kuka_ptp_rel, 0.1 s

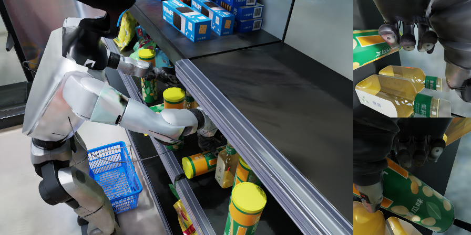R joints -95 -39 78 44 -112 -45 -22, 357 -83 52, 47 -44 -77, 11 -84 54, 62, tips -12 -55 142, -11 -144 140, 8 -81 91, 21 -85 88, 33 -90 77. L joints -29 37 -15 12 -49 -9 3, 311 192 176, 25 -96 -13, 84 28 -46, 65, tips -45 74 111, -37 164 107, -15 99 72, 1 101 74, 16 98 65. Camera 59 -638 710, 21 75 -63, 96 -27 0

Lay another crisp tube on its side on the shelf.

R: PTP_REL {A1 0.10, A2 -1.75, A3 -1.28, A4 -4.78, A5 1.81, A6 -2.18, A7 3.54}
R: GRIP(65.0)
